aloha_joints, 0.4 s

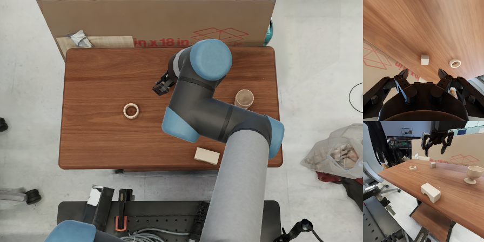R joints -198 -62 105 -142 -68 111, 659 24 83, 25 31 -92, -79 61 -1, 85. Camera 316 -23 972, 23 2 -97, 4 -100 -1
[-3.455, -1.086, 1.837, -2.479, -1.186, 1.941, 1.00]

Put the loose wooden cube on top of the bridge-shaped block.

[-3.453, -1.070, 1.835, -2.490, -1.176, 1.963, 1.00]
